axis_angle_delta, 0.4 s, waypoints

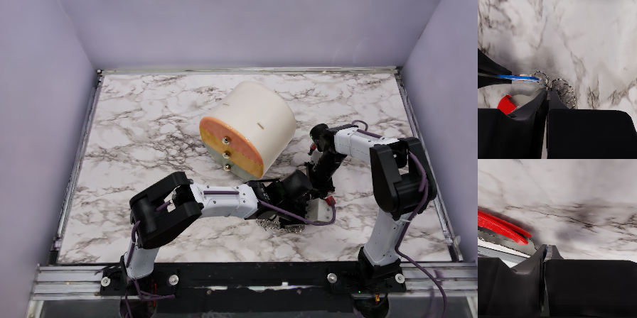R 218 -169 23, -25 30 -92, -16 -95 -26, 3. L 158 -144 39, -2 -70 -72, -98 14 -11, 5. Camera -164 38 965, 49 0 -87, -1 -100 0

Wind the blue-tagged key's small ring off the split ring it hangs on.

right position: 0.0 0.0 0.1; rotation: 0.93 -0.28 0.25 1.9; gripper: 0.0
left position: 0.0 0.2 0.0; rotation: -0.96 0.24 -0.13 10.7; gripper: 0.1
